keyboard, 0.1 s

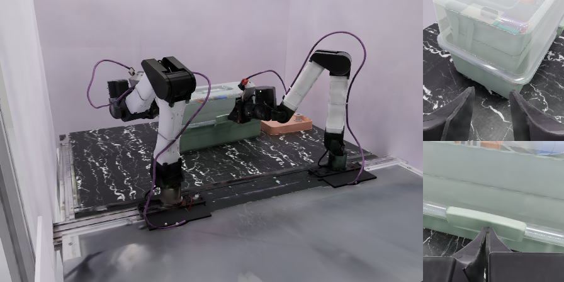R 76 445 1394, -69 9 72, 73 1 69, 0. L -211 383 1280, 49 5 87, 87 0 -49, 40. Camera 583, 0 37 93, 100 0 0

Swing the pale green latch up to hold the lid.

R> d6 r5 s8 z13
